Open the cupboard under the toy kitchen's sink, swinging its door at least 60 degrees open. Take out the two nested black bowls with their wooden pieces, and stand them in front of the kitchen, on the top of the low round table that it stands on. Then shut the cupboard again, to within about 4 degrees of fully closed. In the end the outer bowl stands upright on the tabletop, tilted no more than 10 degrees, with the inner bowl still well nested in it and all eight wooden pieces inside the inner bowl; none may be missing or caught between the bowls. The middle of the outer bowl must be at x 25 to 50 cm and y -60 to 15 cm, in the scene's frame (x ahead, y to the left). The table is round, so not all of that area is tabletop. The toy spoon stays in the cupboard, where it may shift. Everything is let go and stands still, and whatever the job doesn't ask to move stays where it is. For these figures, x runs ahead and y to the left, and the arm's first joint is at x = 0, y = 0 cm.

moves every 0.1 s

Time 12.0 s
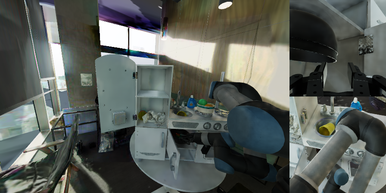C513 R575618415443547567427508432032

R484512523
R482514524
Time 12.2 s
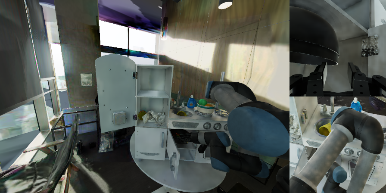C513 R572620421443547568427508432032

R483514520
R486513515
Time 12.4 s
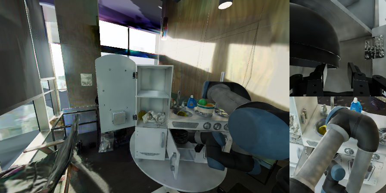C513 R569623424443547568427508432032

R488511512
R490509510
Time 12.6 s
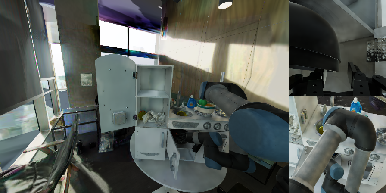C513 R567624426443547568427509432032

R491508509
R494506505500500500468
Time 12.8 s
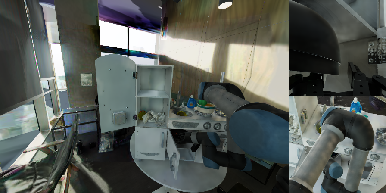C513 R565625428443547568427509432031

R497504502500500500468
R500502500500500500470
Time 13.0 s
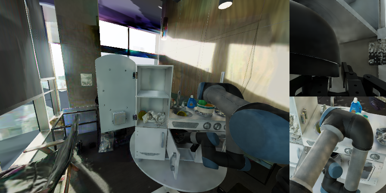C513 R565626429443547568427509432010

R500501499500500500486
R501501493500497500494
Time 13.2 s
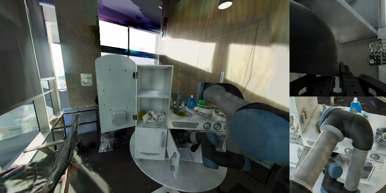C513 R565626429443546568427509432005

R502501486500494500494
R504501479499490500494
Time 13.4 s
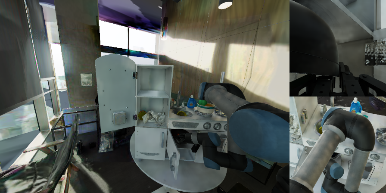C513 R565626426440546565430509429005

R505501475499488500494
R505501474499487500494
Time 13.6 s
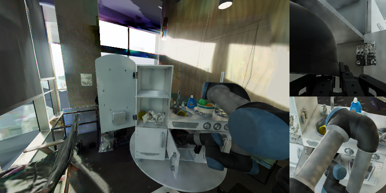C513 R566626423436547561434509425005

R505500475500488500494
R505500479500489500494
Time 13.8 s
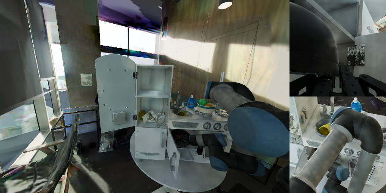C513 R567626417431547555442509419005

R505500481500491500494
R505500484499492500494
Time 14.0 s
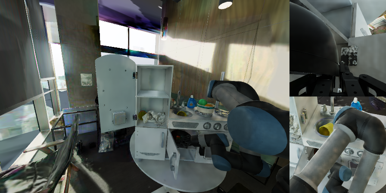C513 R567626415428547551446509416005

R505500485499493500494
R504500488499493500494
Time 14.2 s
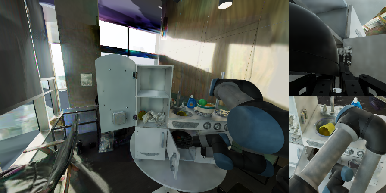C513 R568626411425547547451509413005

R504500489500494500494
R502500494500497500522
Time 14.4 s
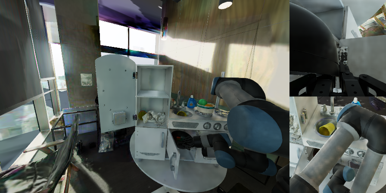C513 R569626410424547544455509411005

R502499497500499500522
R501499500499501500522
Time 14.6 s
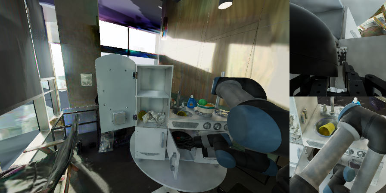C513 R569626410423547544455509411018

R501500499499500500510
hold
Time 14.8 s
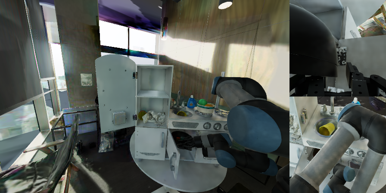C513 R569626409424547544454509411027

hold
hold
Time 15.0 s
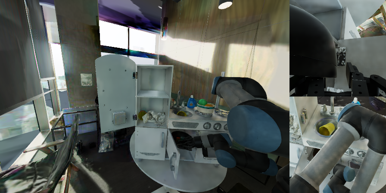C513 R569626409423547544455509411027

hold
R499501503499500495500
R497503505497500489500
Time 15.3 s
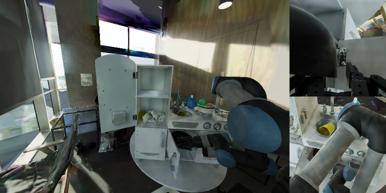C513 R569626410425550543455509411027

R498506505495499479500
R501508502493498473500
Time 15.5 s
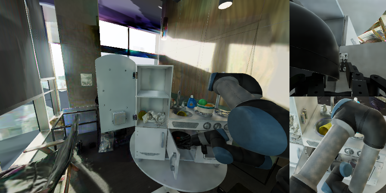C513 R569628411432561541457512411027

R504509500492499467500
R505509498492499466500
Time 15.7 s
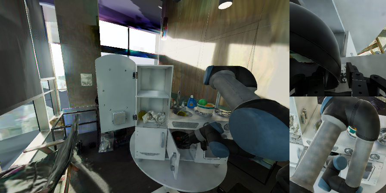C513 R570629411442572538460515410027

R506509498493500466500
R506508498494500468500
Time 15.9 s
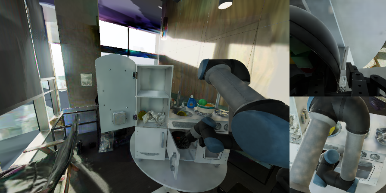C513 R571631410460585534464519409027

R504506499496501475500
R503504499497501482500
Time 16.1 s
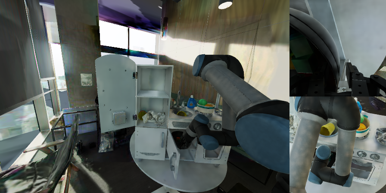C513 R572632410478593531467523408027

R501503500499500491473
R499502501499500497473
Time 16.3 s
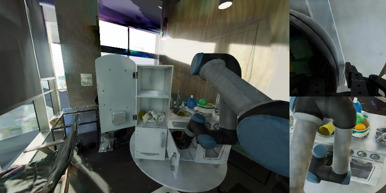C513 R573633410483594530468524408017

R498501501500500500475
R498500500500500500490
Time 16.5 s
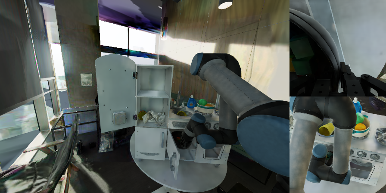C513 R572633410483594530468524408009

R499500500500500500491
R499501500500500500491
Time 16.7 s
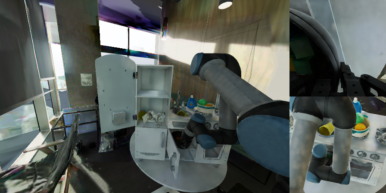C513 R572633410483594531468524408009

R500497495502498499491
R502492491505496498491
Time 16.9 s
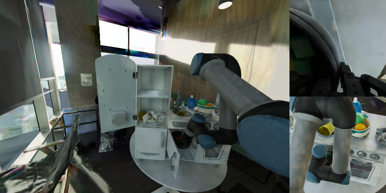C513 R572632409484593532469526408008

R502490487507495498491
R502491487507496498492
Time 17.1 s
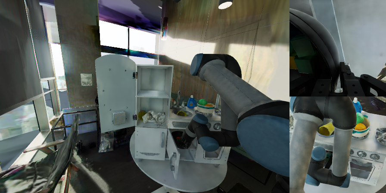C513 R573630407484592536472530409008

R501495491504498499492
R501498496
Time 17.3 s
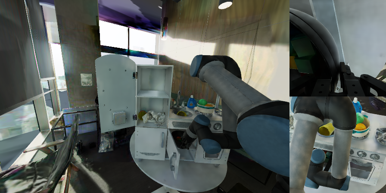C513 R573629406484591538474533409008

hold
hold
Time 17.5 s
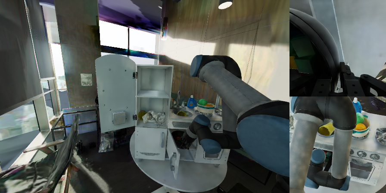C513 R573629405484591537474533409008

hold
R504500495500496500492
R507500490500491500492
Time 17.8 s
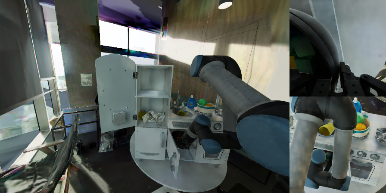C513 R573629405483591537474533409008

R512500479500483500492
R514500473500479500492
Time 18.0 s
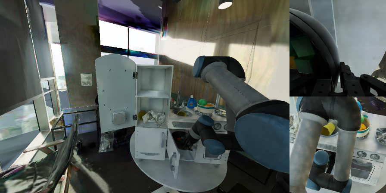C513 R576629401479591535486532406008

R518499467500474500492
R519499466500472500492
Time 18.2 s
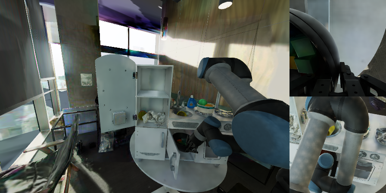C513 R579629395474591531502533405008

R520499464500471500492
R519500463500472500492
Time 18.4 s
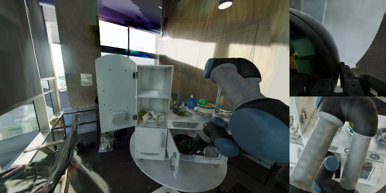C513 R582628389468591526519533407008

R520500463500472500492
R520500464500471500492
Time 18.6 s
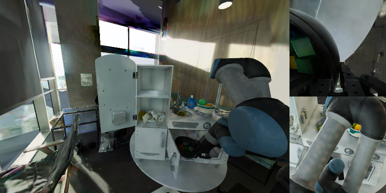C513 R586629382465591520535533412008

R522515472500472500492
R524529480500474500492
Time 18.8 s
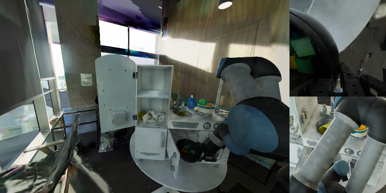C513 R590631377462591513550533420008

R525548493500478500492
R525555499500482500492
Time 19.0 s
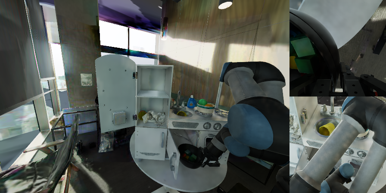C513 R595640376460591508560533427008

R524561504500484500492
R524560503499484500492
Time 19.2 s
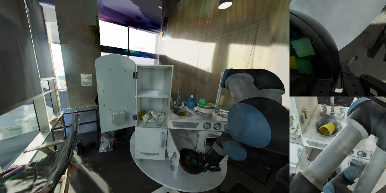C513 R598648377460591505565533432008

R518557503499488500492
R512554502500492500492
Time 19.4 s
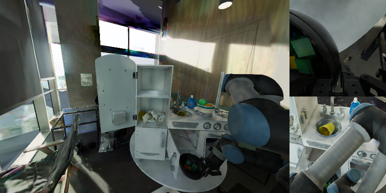C513 R602661378460591501572532439008

R504546500
R502539499
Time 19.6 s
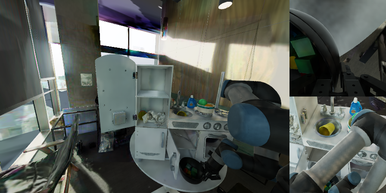C513 R603669378459591500573533440008

R500528499
R500521500
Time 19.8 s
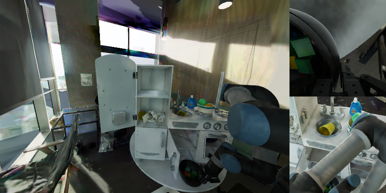C513 R603673378459591500573533440008

R500516500
R500515500
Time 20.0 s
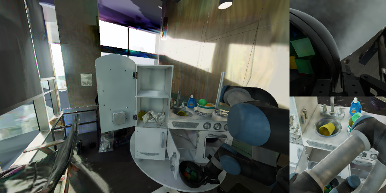C513 R603676378459591500573533440008

R500510500
R500505500
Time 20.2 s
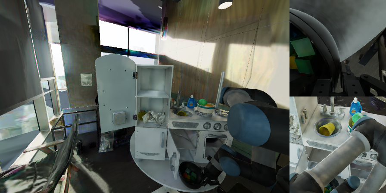C513 R603678378459591500573533440008

R500501500500500500522
R500500500500500500522
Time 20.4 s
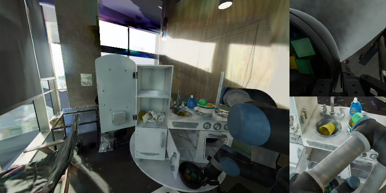C513 R603678378459591500573533440014

R500500500500500500522
R500500500500500500511
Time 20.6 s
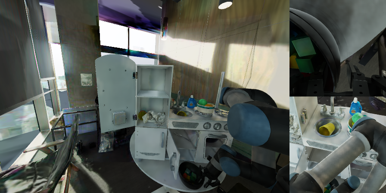C513 R603678378459591500573533440030

hold
hold
R504492500
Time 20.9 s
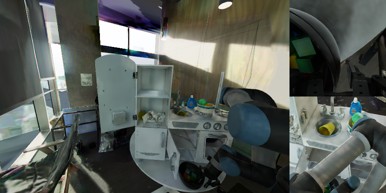C513 R603678378459591500573533440030

R507483500
R511468500
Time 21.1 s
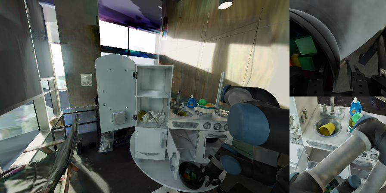C513 R605675378459591500573533440030

R512458500499501499500
R502446500499505498500
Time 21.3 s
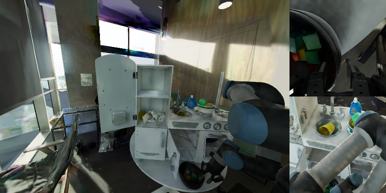C513 R606667378460592500573532439030

R490439501498508496500
R474434501498512494500
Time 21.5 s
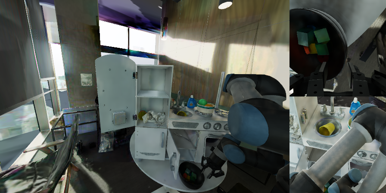C513 R604656378462593501570529435030

R466433502498513493500
R461432501498515492500
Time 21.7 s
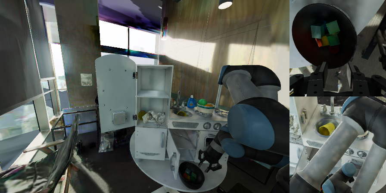C513 R598644378467594503565525429030

R462432502498514492500
R462431501498514492500
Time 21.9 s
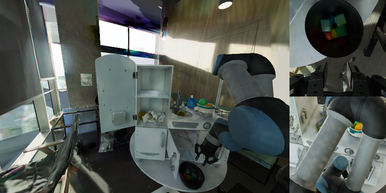C513 R591632378472596505560521423030

R462432502498514493500
R461432501497515493500
